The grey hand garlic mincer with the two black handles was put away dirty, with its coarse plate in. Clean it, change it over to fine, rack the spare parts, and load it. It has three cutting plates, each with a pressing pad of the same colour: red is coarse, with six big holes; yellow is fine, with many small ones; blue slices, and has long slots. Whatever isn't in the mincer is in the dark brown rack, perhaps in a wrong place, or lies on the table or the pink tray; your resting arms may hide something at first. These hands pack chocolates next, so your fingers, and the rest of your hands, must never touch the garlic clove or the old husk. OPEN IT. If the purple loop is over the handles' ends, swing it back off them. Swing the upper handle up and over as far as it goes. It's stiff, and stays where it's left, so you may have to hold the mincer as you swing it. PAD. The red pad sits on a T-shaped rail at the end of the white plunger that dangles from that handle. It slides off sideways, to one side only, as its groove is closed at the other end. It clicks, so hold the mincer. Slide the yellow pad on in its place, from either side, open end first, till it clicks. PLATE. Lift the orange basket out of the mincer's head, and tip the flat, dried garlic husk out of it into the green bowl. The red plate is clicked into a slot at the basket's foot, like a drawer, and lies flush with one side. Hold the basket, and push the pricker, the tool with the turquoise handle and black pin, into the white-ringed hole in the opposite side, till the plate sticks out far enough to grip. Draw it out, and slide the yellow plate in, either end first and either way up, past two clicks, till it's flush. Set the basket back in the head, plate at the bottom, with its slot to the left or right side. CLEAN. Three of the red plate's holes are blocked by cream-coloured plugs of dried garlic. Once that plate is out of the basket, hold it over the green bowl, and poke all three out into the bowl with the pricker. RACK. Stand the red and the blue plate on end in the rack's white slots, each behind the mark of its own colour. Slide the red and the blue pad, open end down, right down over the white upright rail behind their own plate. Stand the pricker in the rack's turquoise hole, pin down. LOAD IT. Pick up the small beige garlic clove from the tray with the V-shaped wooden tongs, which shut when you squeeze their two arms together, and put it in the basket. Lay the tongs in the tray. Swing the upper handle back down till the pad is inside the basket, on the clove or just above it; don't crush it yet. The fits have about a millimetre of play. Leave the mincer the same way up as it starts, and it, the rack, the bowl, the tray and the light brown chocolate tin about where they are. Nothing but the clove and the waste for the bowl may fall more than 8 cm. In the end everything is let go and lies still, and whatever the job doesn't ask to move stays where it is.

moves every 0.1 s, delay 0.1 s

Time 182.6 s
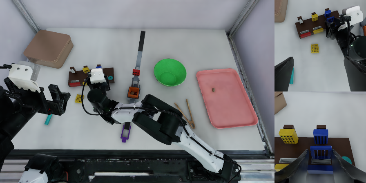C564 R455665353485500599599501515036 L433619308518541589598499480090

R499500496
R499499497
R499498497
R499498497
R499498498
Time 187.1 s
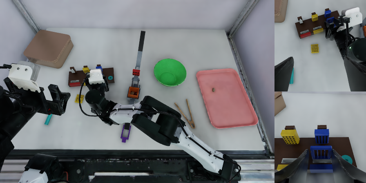C564 R455664352488499599599501512035 L433619308518541589598499480090

R502519500
R502517500
R502515500
R502515499
R502515499
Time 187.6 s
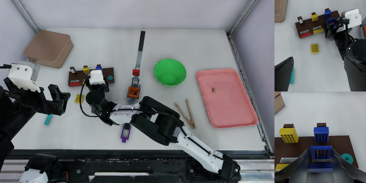C564 R455665352489498599599502511036 L433619308518541589598499480090

R502515499
R500500500500500500490
hold
hold
hold
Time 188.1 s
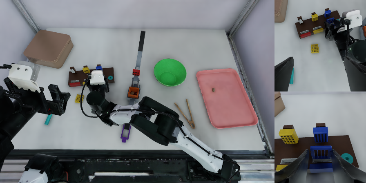C564 R455665352490497599599504511036 L433619308518541589598499480090

R500497499498499497490
R501493498497498495490
R501495498497498495490
R501498498497498495490
R501497498498499496490
R501496498498499496490
R501496498498499496490
R501496498498499496490
R501496498498499496490
R501496498498499496490
R501496498498499497490
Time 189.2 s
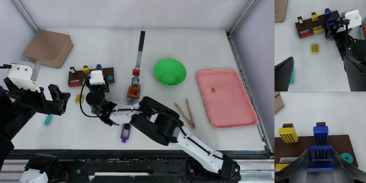C564 R455666352489498599599502511036 L433619308518541589598499480090

R501495499
R501494499
R500489499502500503490
R500489499502500504490
R500489499502501504490
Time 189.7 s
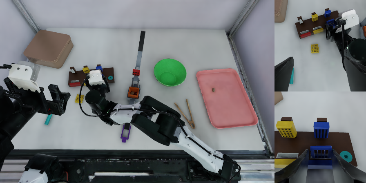C564 R455668352487502599599496513035 L433619308518541589598499480090

R501489501502501504490
R500489501502501504490
R501490501502502504490
R500490501502501504490
R500493501502501503490
